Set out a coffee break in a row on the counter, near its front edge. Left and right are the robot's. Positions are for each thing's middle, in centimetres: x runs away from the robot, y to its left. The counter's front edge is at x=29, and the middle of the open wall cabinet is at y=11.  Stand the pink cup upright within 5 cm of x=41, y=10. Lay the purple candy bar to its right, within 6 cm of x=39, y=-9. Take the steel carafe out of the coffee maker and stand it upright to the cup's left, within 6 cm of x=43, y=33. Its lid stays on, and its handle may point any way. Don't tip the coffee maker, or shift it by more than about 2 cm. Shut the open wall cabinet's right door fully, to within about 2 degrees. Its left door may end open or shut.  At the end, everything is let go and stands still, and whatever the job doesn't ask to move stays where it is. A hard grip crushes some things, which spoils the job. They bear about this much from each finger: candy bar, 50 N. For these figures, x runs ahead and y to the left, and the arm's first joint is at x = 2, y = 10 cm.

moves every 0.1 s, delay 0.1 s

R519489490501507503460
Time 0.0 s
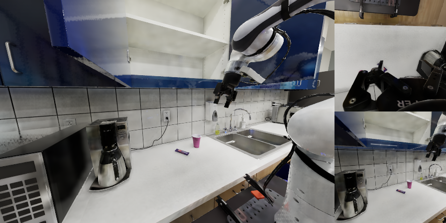C508 R570510376468595502413472458088e622451257

R538478481503514506460
R556468471504519508460
R565463464505522510460
R566462460506524510460
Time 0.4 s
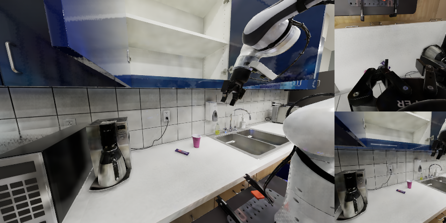C508 R580504372464593508411468468062e620457249

R564464459506524510460
R563465461506524509460
R563464463505523509462
R565463466504522510472
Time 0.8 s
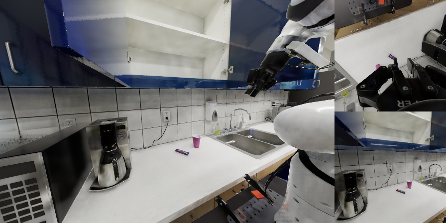C508 R599493361459588523409461487024e613472234

R566463469503521511482
R569464473502520513491
R570464476501518514500
R572465480501516516500
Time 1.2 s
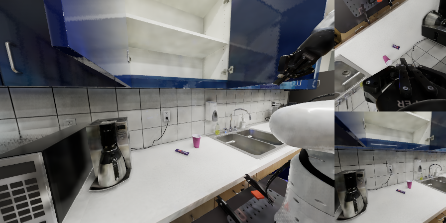C508 R618483352455581538413450503000e607480229

R574465483500514517500
R576466489500512518500
R578466493499510519500
R577466499499508521500
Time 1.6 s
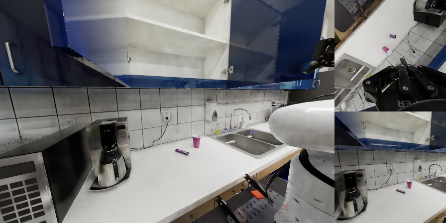C508 R639473346449570550424436512000e610480229

R576465504500505522500
R576464509500503524500
R577464511501501525500
R577464514501500525500
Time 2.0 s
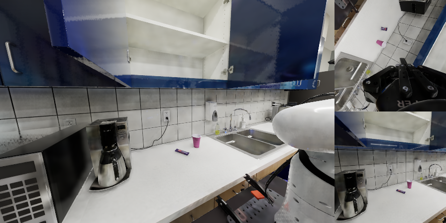C508 R662465346438554557441420513000e623476235

R578464515502499525500
R578464516502499525500
R578464515503499525500
R576463516503499525500
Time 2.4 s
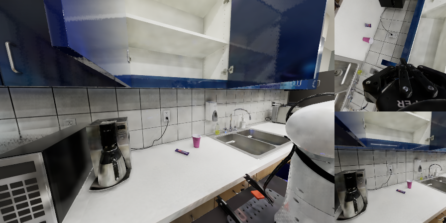C508 R684457351427533560465407508000e643475247

R575462517503499525500
R560456526503499522500
R545452535503499519500
R519452542502499513500
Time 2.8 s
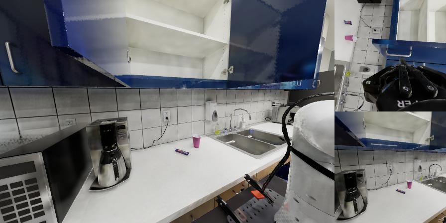C508 R704448359422511561488401503000e660479264

R500454545500499509500
R486456546499500505500
R478456547498501502500
R474457547498502500500
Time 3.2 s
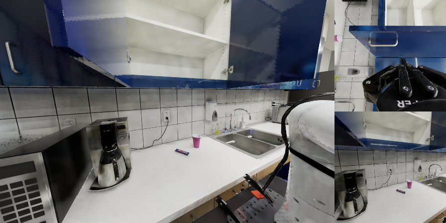C508 R705436372420501559498400499000e666479276

R471459548497502500500
R474465544497502500500
R477470539497502501500
R484478528498502501500
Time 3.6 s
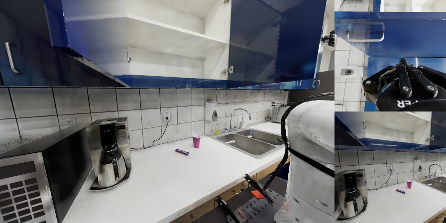C508 R697425386420502560497400500000e665474281

R489483519
R495489510
R498492505
R500493503
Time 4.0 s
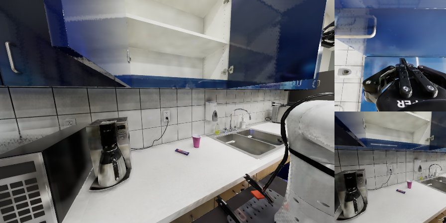C508 R694422392420503560496400500000e664471284

R500493503
R499493503
R499493503
R499495503
R499497502
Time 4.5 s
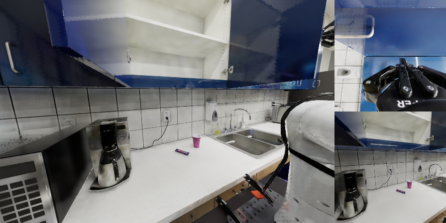C508 R694421392420502560498400500000e664471284

R500499502
hold
hold
R502501499
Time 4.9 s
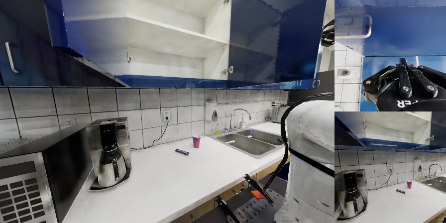C508 R693420392421502561498400501000e663470284

R502502499
R502501499
R501501499
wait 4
R488501494
R478501488
R467501483
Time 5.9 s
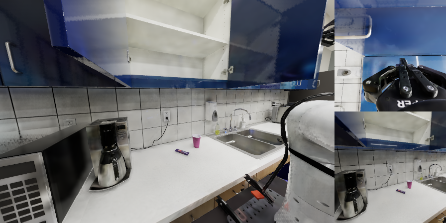C508 R693420392421502561498400502000e663470282

R461501480
R457502479
R456503480
R454503481502499498500
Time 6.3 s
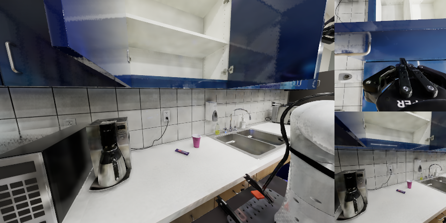C508 R684420386421503561499400503000e657468272

R454502481503499497500
R446501480504496488500
R439500478505493480500
R429500478505490474500
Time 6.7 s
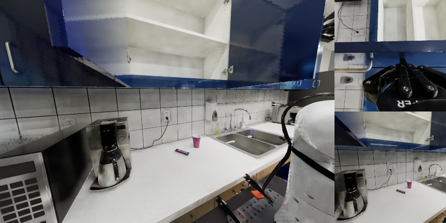C508 R673420382421506560495400503000e650466263

R424502478505489469500
R420504481506488468500
R418506483506488467500
R416507487508488468500
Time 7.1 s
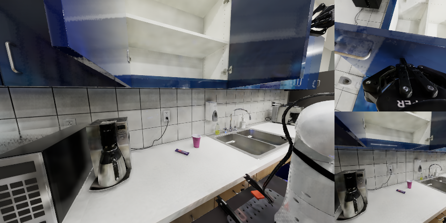C508 R652419378419525553470405498000e645463260

R416508490509489468500
R417509495510489468500
R419508499511489469500
R421506507513489470500
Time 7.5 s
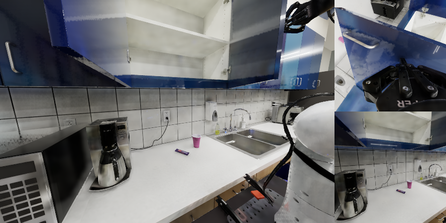C508 R627420377422544545446417488000e639459259

R423505512514489471500
R425504518515488472500
R426502522516488472500
R428500527516487473500
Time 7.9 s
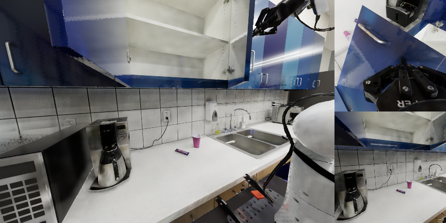C508 R604422383431559541429434474000e634453261

R430498531516487473500
R433496536517486474500
R436493540517486474500
R439490544517485474500
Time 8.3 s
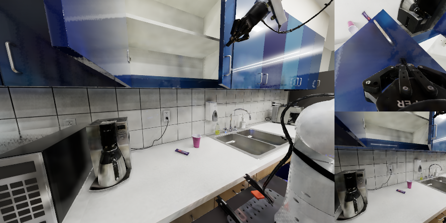C508 R584425395441570540420455460000e629446270

R442487548518485474500
R447485550519484474500
R450483552519484473500
R459481546517485477500
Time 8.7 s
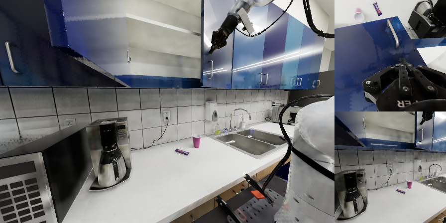C508 R567427411452577541419479445000e622438283

R466479540515488480500
R475477529512491487500
R483476521510494491500
R488475512509495494500
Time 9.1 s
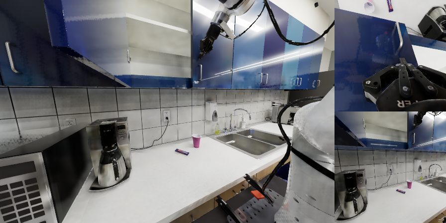C508 R558428425461581543423496436000e613434296

R491476507508496496500
R492476504508496498500
R492476506508497498500
R491476506508497498500
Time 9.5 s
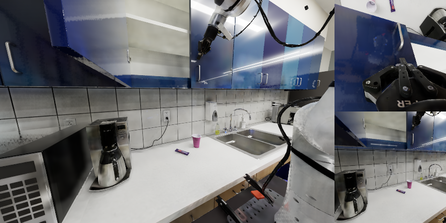C508 R557428427462582542424498435000e611433299

R491476506508497498500
R491476506508497498500
R491476506508497498500
R491476506509497499500
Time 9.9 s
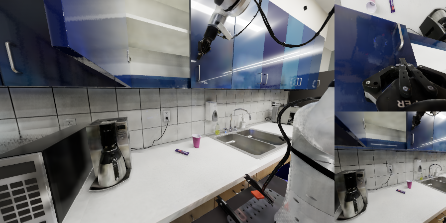C508 R557428427462583542424498435000e611433299

R491476506509497499500
R491476506509497499500
R491476506509497499500
R500483484509497499500
R509491462509497499500
R516503443508497498500
R520515424507497498500
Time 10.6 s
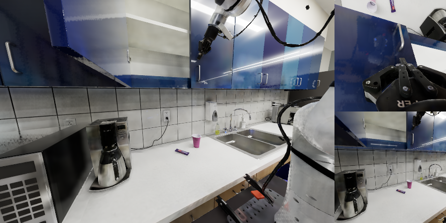C508 R558428425462583542424499435000e613434296

R512532425506497497540
R502548432505497496540
R488562450504498495540
R479570466503498494540
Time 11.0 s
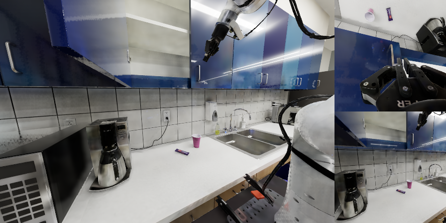C508 R562439410462584540425498434016e621438282

R474572477503498493540
R473571483503498492540
R473568486503498492533
R474566486503498492524
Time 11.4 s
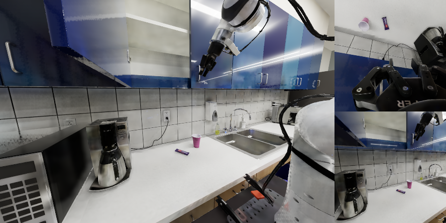C508 R555464405465587534426497433052e624441277

R474564487504498492515
R474564489504497492506
R473564491504497491500
R473564492503497491500
